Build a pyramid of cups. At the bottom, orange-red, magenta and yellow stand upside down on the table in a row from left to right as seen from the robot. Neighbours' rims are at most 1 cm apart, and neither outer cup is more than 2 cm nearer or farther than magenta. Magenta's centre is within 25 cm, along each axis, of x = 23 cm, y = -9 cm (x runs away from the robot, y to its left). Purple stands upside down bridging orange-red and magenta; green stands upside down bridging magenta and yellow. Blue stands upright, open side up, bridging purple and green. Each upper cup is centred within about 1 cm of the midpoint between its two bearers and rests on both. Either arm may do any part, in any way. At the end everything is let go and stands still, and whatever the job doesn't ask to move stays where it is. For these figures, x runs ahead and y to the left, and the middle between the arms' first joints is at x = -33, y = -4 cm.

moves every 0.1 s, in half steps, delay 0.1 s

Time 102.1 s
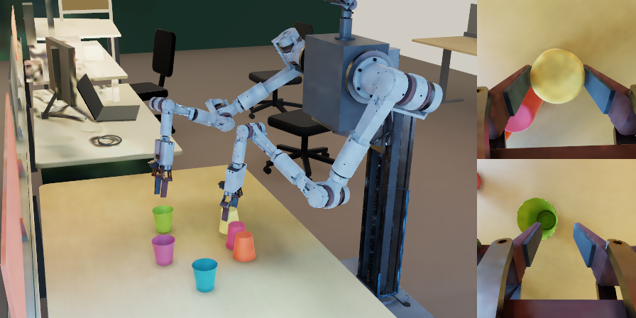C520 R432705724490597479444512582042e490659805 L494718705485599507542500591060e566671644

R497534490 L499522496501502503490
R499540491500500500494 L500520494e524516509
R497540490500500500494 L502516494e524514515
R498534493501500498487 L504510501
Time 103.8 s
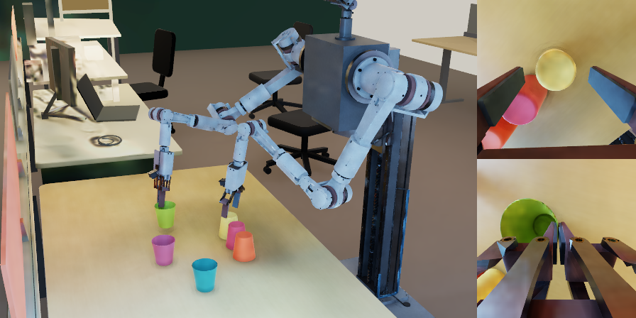C520 R433711720492597476444516582003e493662802 L494712703484598510543498590077e568672645

R537424481466518477497 L478384479538502505500
R548432479457522472498 L473400463551502506500e500500428
R556440475450524467498 L468416459561504507500e515508410
R558456476450524467498e576556508 L469440451564504506500
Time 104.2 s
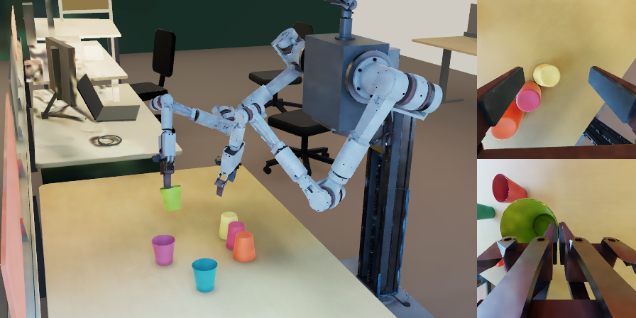C520 R442695715504587450461547579003e498665805 L490688700482589543546469583077e567671638

R559466477450526467498e591560501 L468456448564502506500
R558476476449526465498 L469480451562502505500
R559488477449524465498 L469494451564502504500e540516459
R561496477451524465498 L470500449565502502500e528508463
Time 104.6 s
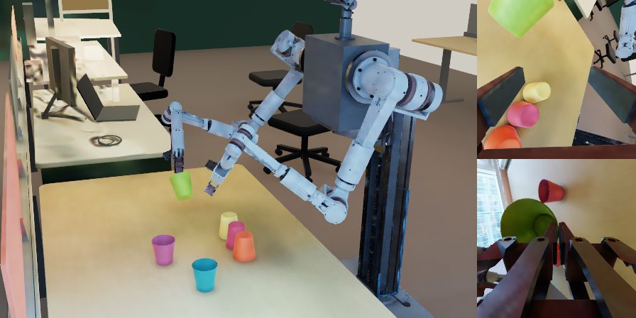C520 R453688710510560420491580559003e517677806 L483679691481556580552436557077e574675628

R562500476451524465498 L473502450563504502500
R562502476449526465498 L472500454558502504500
R562502476450524463498 L472500460552502504500
R555502477457520467498 L480500472536502500500
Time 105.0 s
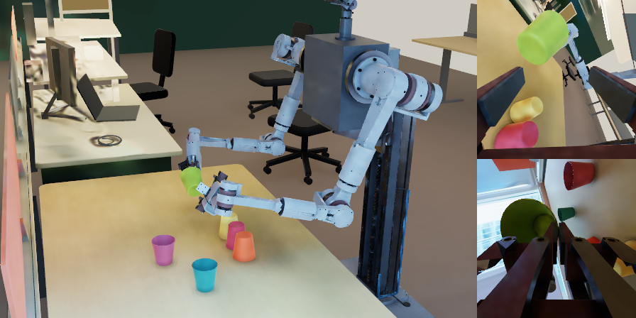C520 R466686704504523403522595524003e545685802 L478679681482515597555420522077e576675623

R547502481461520473498 L487498483522502499500
R532502488473514482498 L494498494510500502500
R520504492486506486498
R508498495494502494498
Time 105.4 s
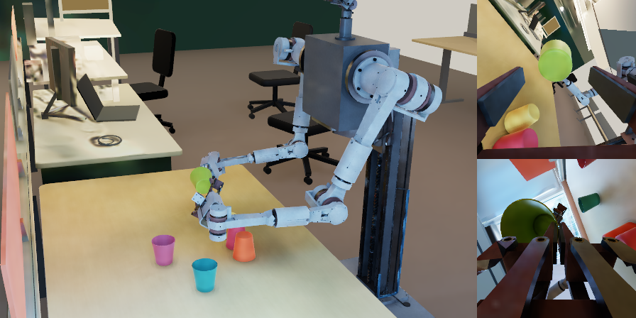C520 R475686700494498400540592496003e565685795 L475678678483501599556418510077e572672622

Le502500490
Le502500490
L503504499
hold
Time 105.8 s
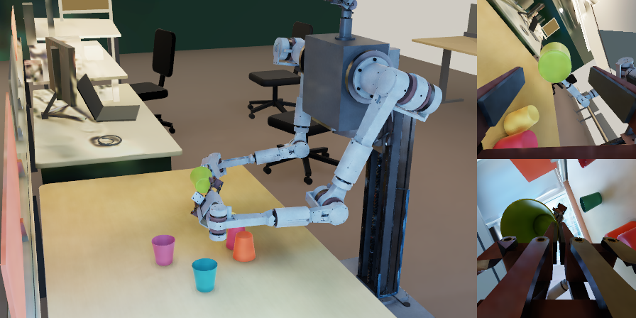C520 R475686700494498400541591496003e566685794 L475678678483500599556418510077e572672622

hold
hold
L497500509
L495502519
L495502538504500501500
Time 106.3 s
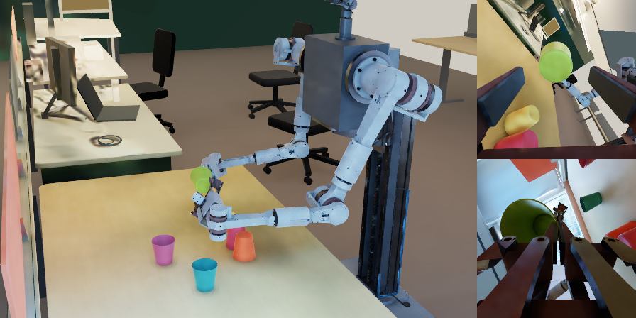C520 R475686700494498400541591496003e566685795 L474678679482500598556418510077e572672623

L491500554
Re499504521 L492500552
Re499506525 L494498545
L497498531e501502498
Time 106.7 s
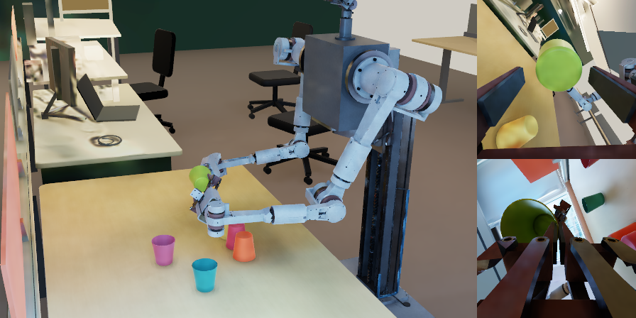C520 R474686700493497400541591494003e566685795 L473679688482498598557418509077e572672627

L497500520e502500488
L499504508501500498474
L501500503501500498474
L500500500500500500481
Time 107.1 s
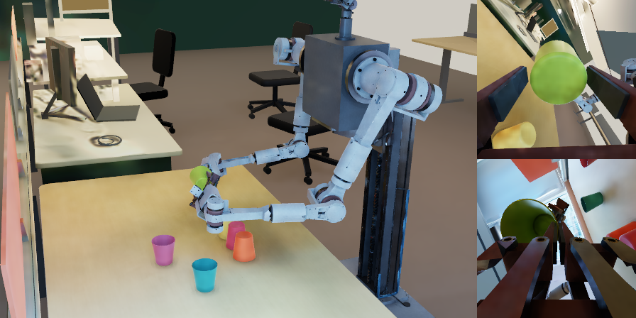C520 R475686700493497400541591495003e566686797 L472678692483498598557418508066e572673627

Re499502515 L500500500500500500491
R500500500500500500530e500504517 L500500500500500500491
R502500501500500500530 L500500500500500500491
R501500509500500500523 L502500494e502498477
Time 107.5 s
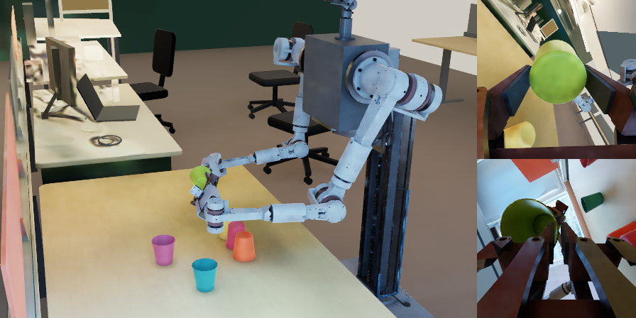C520 R475686700493497400541591495017e565686798 L472678692483498598556418508061e572673627

R500500513500500500505 L502500488e504498472
R501488528499500508500 L509504476492502499490
R500476542499500515500 L514504467486500497490
R495466537500498530510 L521504478470500495490
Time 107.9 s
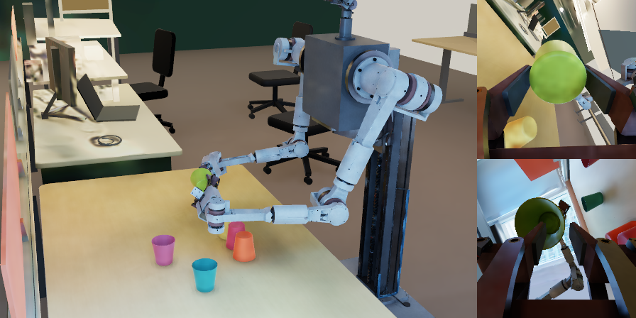C520 R475684704494496400537593494031e565686800 L473679689483502598556418511061e574673622

R493458521499496544510 L527506495456500493490
R490472509497496556517 L533506508443500492490
R488490504497494563512 L538510514437502492490
R488500504498494563517 L537510515435502491490
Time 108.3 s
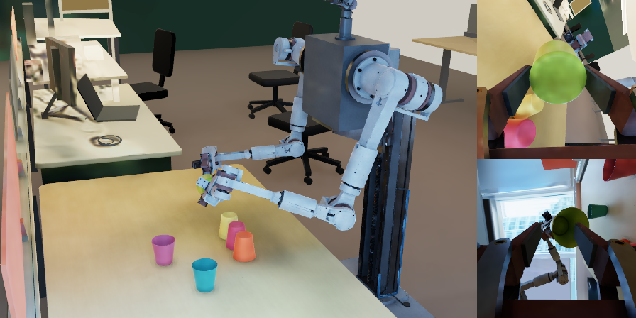C520 R474678709498493400502600493047e561687804 L479681688484537591549423540061e576673615

R486498503498494563511 L535512515435502491490
R487500502497494563517 L535516515435502491490
R486498503497494563512 L535518515435502491490e429460525
R489498502499496551514 L536518519438504490490e424456545
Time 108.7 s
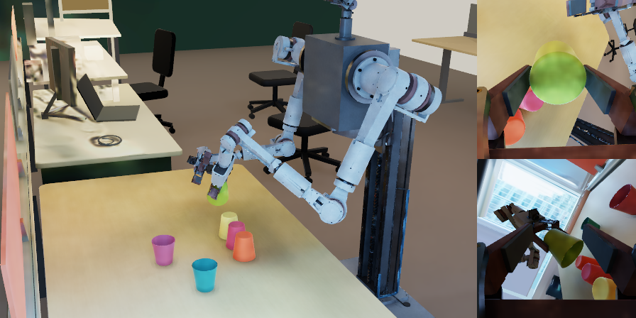C520 R471678709507493400454588491066e552687805 L487686689490578562543448573061e566666612

R490500503498498540508 L533520520438504490490
R495500502498498525505 L531524515439502491490
R496500501500498511500 L530522517441502492490
L522522514455502494490
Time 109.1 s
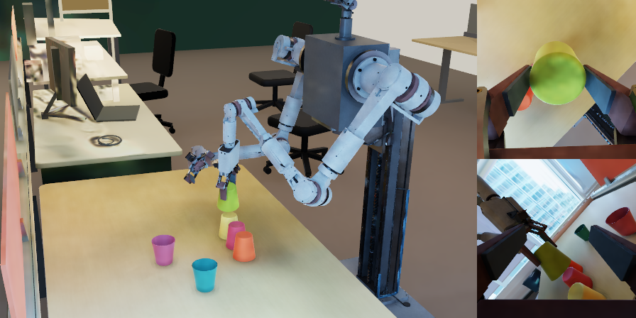C520 R470678710511494401433574488076e547686806 L496692692499599515541487590061e551656625

L517522512469502497490e484492567
L509522505482500498490e502508547
L505518508
L502514501
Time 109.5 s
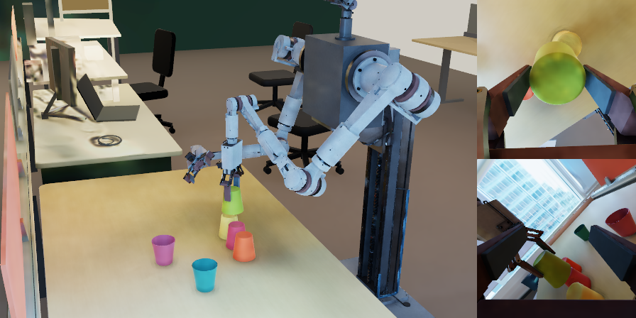C520 R470678710511494401433573488076e546686806 L498695694500600500542500591061e547654634

L500510500
L500506500e509512516
Le510514519
hold
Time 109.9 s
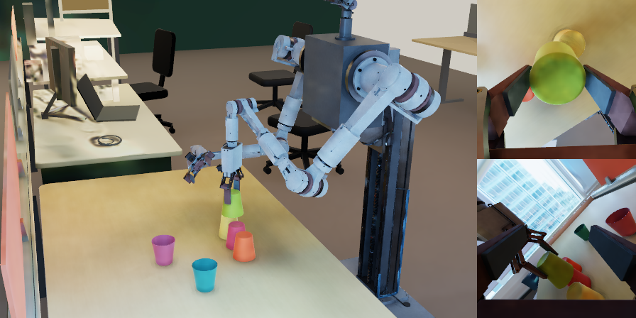C520 R470678710511494401433573488076e546686807 L498697693500600499542501591061e548655635

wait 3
L500504500
L500510500
L502518501
L502524501502500501490
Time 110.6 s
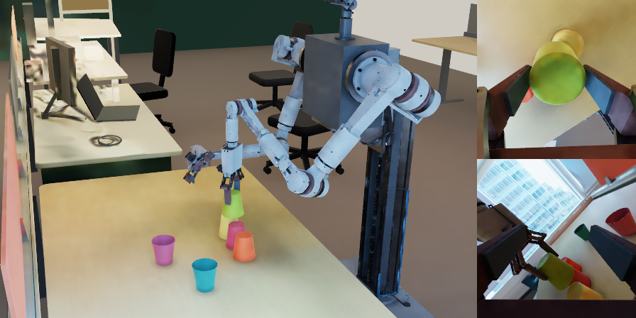C520 R470678710511494401433573488076e546686807 L498698694500600500542500591061e550657636

L500522500e521522506
L501518498e521522512
L503512503
L502506501
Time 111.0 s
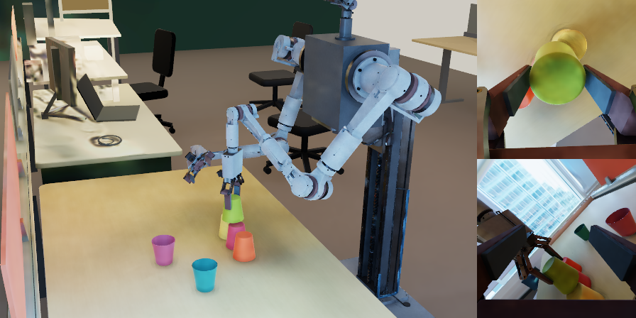C520 R470678710511494401433573488076e546686807 L498703694500600500543500591061e552660637

L500502500501500503518
L500500500501500503518
L500496500500500500515
L500490500e502502513
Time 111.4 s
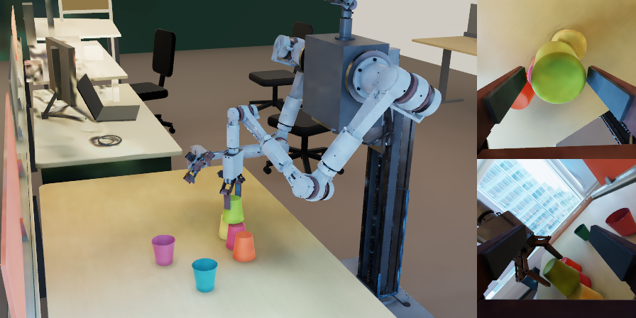C520 R470678710511494401433573488076e546686807 L498703694499600501542500591077e553660638

L499466497e496496518
L496448499
L473448482503496503500
L454454462505494504500
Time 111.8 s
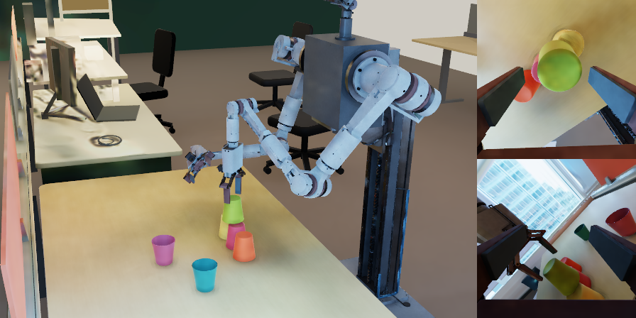C520 R470678710511494401433573488076e546686807 L497696693499600501542499591077e551659639

L431474439507490505491
L413490424508486507491
L405496410506484506487e480468431
L403498410508484507492e478462431
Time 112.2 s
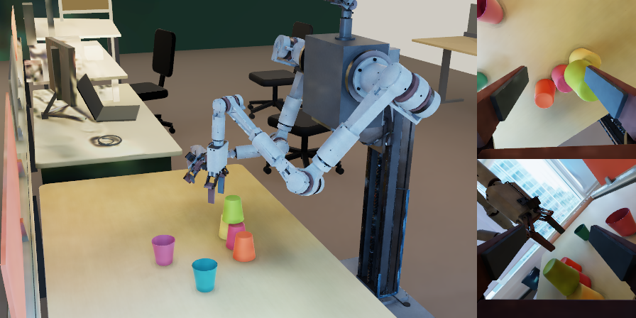C520 R470678710511494401433573488076e546686807 L482691681495600506535496593068e548654631

L400500406507484509489
L402506407508484507493
L403524410508484507489
L405542410506484506493
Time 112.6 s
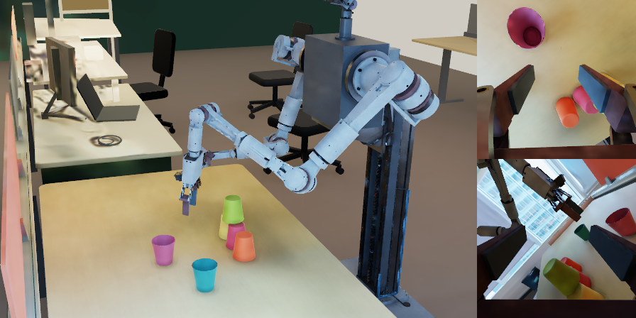C520 R470678710511494401433573488076e546686807 L460693662488599512525492596056e544647620

L423554423505488504491
L437554439505490504495
L464542464503494503500
L483526481e498492487
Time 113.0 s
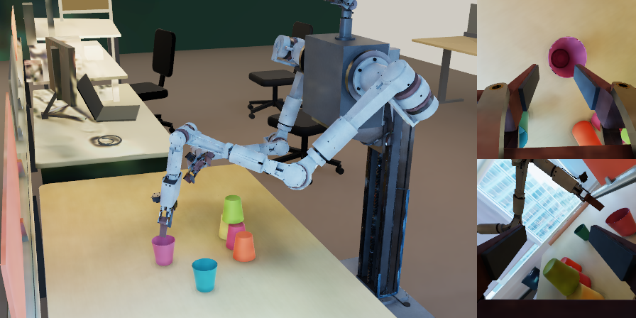C520 R470678710511494401433573488076e546686807 L445703648483597515518488598046e542643617

L495514492e498492489
L499504496
hold
hold
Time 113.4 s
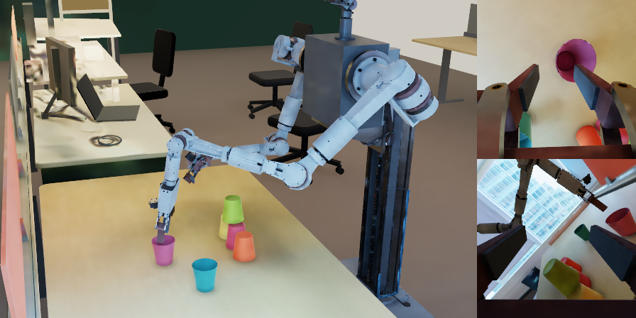C520 R470678710511494401433573488076e546686807 L444706646482597515517488598046e542642615

L497506501
L495512502
L492528505500498500491
L488542509500498500491
L493544508501500498486
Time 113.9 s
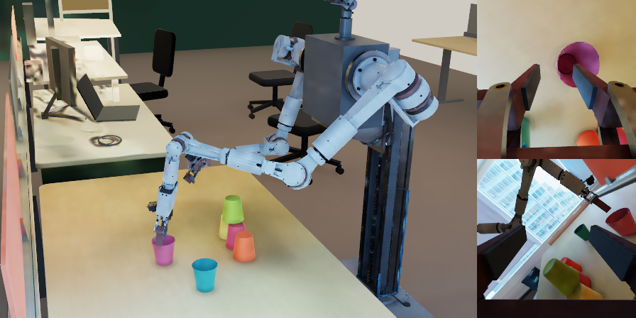C520 R470678710511494401433573488076e546686807 L441711647482597515516488598037e542642617

L493540508501500498491
L496528505500500500466
L499516504500500500471e498496493
L499506502500500500483e497492490
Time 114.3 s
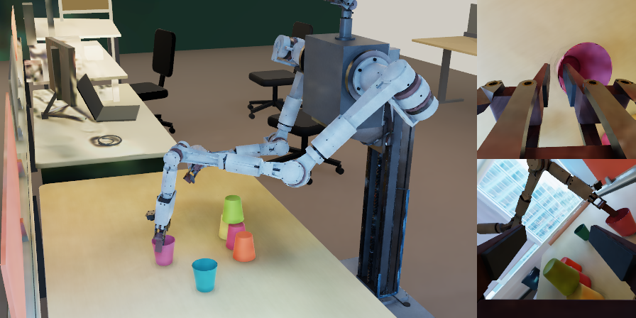C520 R470678710511494401433573488076e546686807 L440717648482597515516487598010e541641619

L501502496
hold
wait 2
L500490500
L500478500
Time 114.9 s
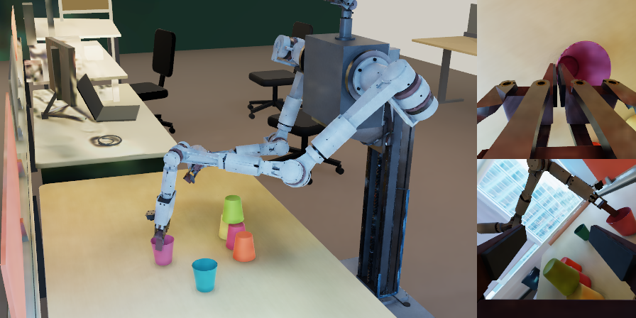C520 R470678710511494401433573488076e546686807 L440717648482597515516487598003e541641618

L504454506506498500498
L509434512513496498498
L521424525529492496498
L531422537543486494498
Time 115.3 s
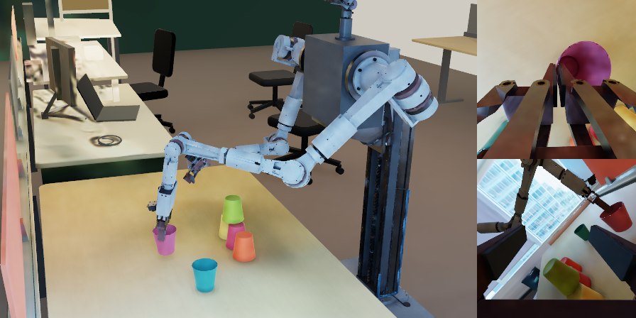C520 R470678710511494401433573488076e546686807 L443707651483596523514479597003e542641615

L539434544553482494498
L547444551560480492498
L552458551563480491498
L549468552562480493498
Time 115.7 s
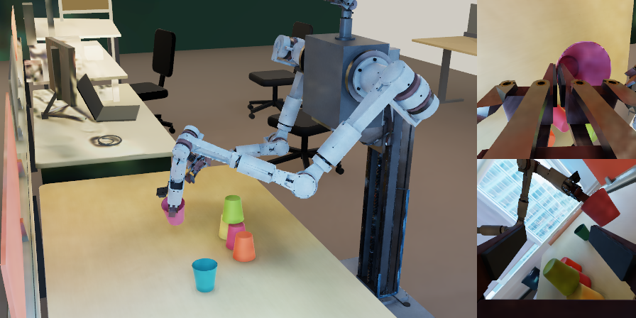C520 R470678710511494401433573488076e546686807 L451692662483580557500442581003e550650612

L551482552563480491498
L551492552563480491498
L551500552561480490498
L553500553561482490498
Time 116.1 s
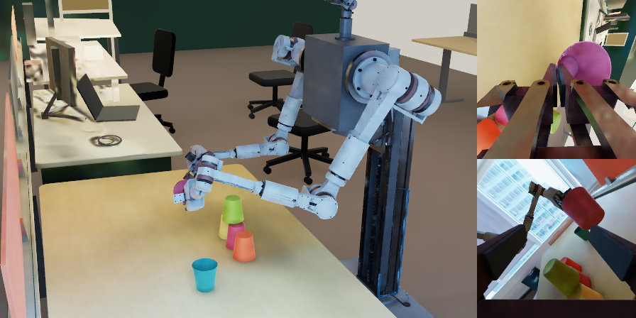C520 R470678710511494401433573488076e546686807 L462688673476548585485412545003e566666617

L551500552561482490498
L551502552563480491498
L541502545552484491498
L534502536541488492498e563528544
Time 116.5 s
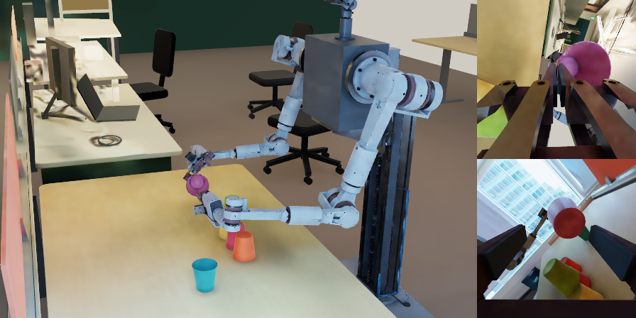C520 R470678710511494401433573488076e546686807 L472687684466509594476403500003e583679631

L520500522523492495498e543516511
L514508509510498497498
L505502504
hold
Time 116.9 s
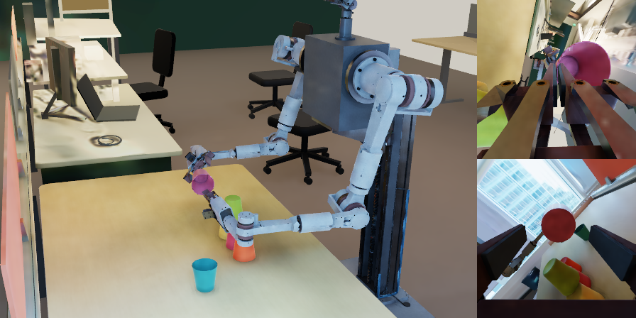C520 R470678710511494401433573488076e546686807 L476687688461495592473405483003e591682636

hold
hold
R502500490
R502500482498502499500
R505502463
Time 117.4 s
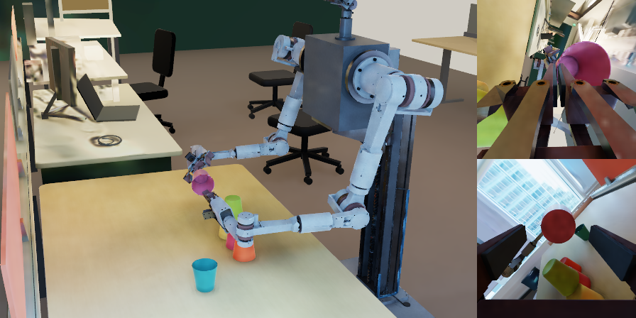C520 R470678709511494401433573489076e546686806 L476687688461495592473405483003e591682636

R508502450496502499500 Le508502477
R509500452 Le509502474
R509498458 L503504499
R506498470
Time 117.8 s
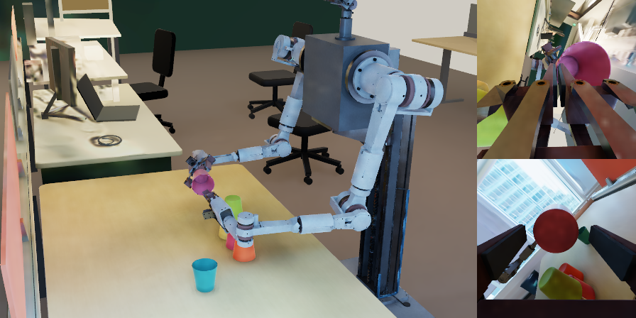C520 R471679700509493401433574488076e548686801 L476687688461495592473405483003e592683633

R504500482
R501500492500500500474
R501500496500500500474 Le508502477
R501500498500500500481 Le507502479
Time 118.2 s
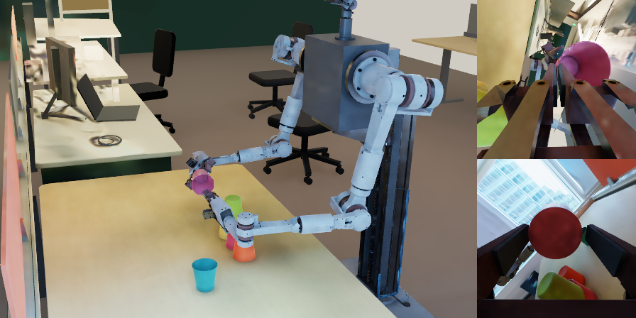C520 R472679697509492401433574488065e548686799 L475687688460494592473405483003e592683633

R500500500500500500491
R500500500499500502491 L500500500500500500530
R500500500499500502491 L500500500500500500530
R498500506 L502500494500500500523
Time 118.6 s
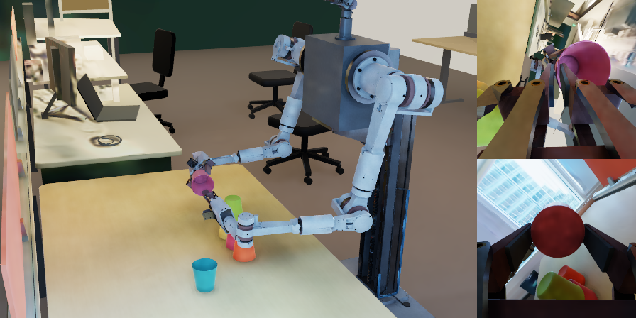C520 R472679697510493401433573488060e548686799 L476687688461495592473405483017e593683631

R498500512 L504500489500500500506
R501500520508500503490 L512502462494500500500
R506502525514498503490 L518504438485502501500e514496443
R522504504531496509490 L514506420468506501500e502486418
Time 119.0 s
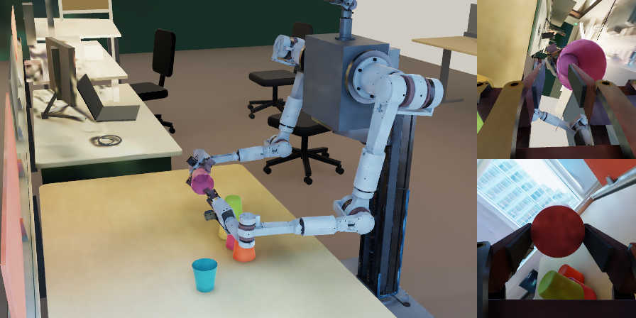C520 R472678699510496401432573490060e548686801 L478687683462498592473405486031e593682626

R535506481544494514490 L508506412455508501500
R547500464553492517490 L505508404444510501505
R553500453559492519490 L503512397437512503505
R553498447560492522490e433482461 L502514394435512504506
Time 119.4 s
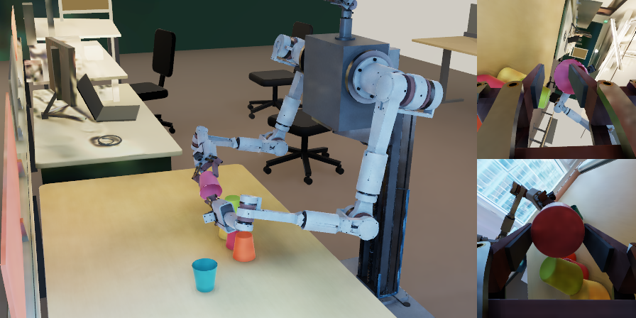C520 R480680694513532406427567513060e542685804 L480690664468530590474406522033e591677608

R551498448561492520490e420472433 L501518396435512502500
R554492445560490522490 L502522394435512502505
R552492444560490522490 L502524394435512502500e467450445
R552492444560490522490 L502530394435514502500e469456457
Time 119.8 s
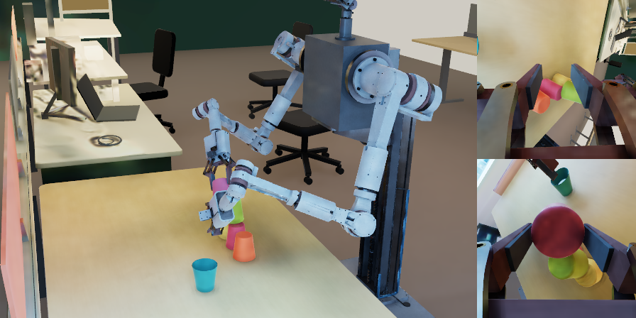C520 R492682683509577437417541538060e524676787 L481696638475573563480432571039e583665589

R555490443561490520490 L501530398435514502500
R553494447559490519490 L502530399438512501505
R551496448555488518490e468392371 L503528403440512502505
R536520466542492513490e484422414 L503524427453510500500
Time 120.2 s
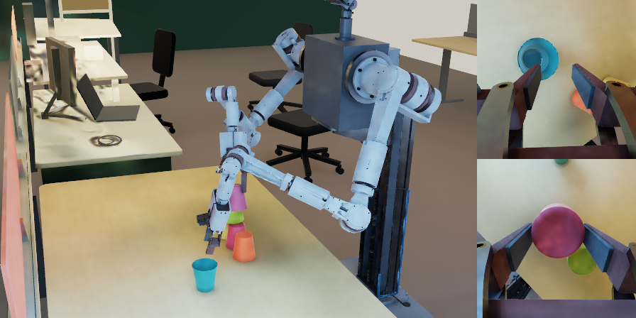C520 R502682674502596473411514544059e514661764 L481702618478593530487467593042e579658582

R523536483532494512490 L504518448466508500500
R512552502518498504490 L501512473483504500500
R500558511506498502490 L503508492
R499550515 L501504498
